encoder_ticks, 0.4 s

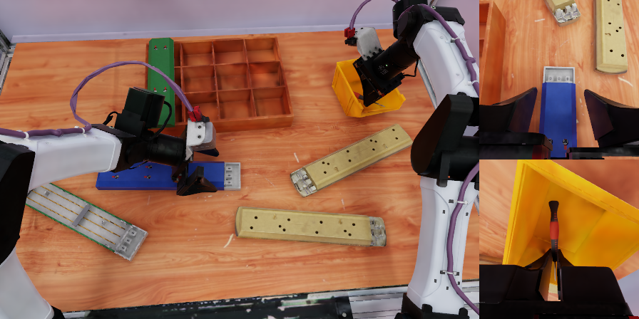R joints -5 148 141 -71 -15 -42, 518 -329 41, 21 24 -95, 63 -78 -5, 9. L joints -22 109 57 -1 55 47, 323 38 47, 1 -89 -45, -100 -2 2, 82. Camera 7 -1 697, 46 -2 -89, -1 -100 2
1991,3737,3652,1243,1881,1570,9,1798,3291,2695,2042,2679,2579,82

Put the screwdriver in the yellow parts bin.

1990,3716,3632,1276,1890,1574,0,1798,3291,2695,2042,2679,2579,83
